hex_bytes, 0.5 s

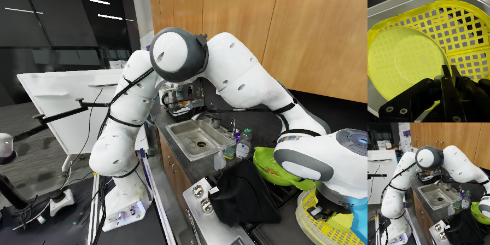R 441 484 220, 32 94 8, -92 33 -20, 7. Camera 760, -2 47 88, 100 4 0

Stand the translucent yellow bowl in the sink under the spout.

8007F78037F57FF7EFFFF
